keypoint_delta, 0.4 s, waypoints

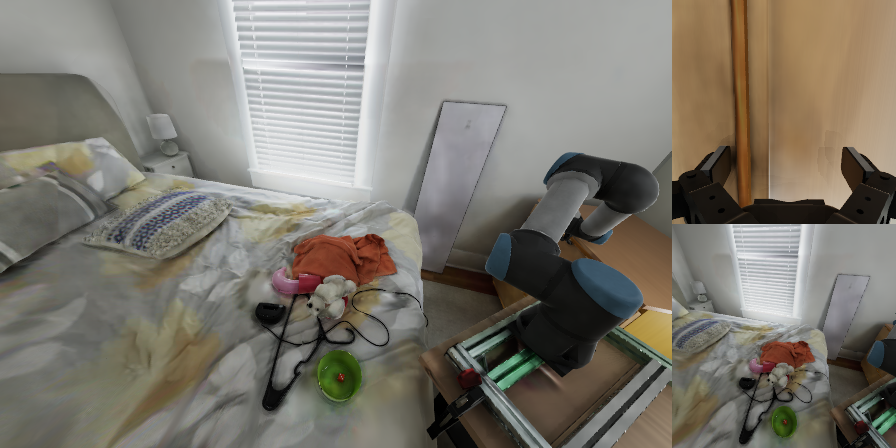R 1232 658 884, 69 70 -16, 68 -71 -17, 85. Camera 696, 2 57 82, 100 -3 0

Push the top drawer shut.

R484480502495504499502498498
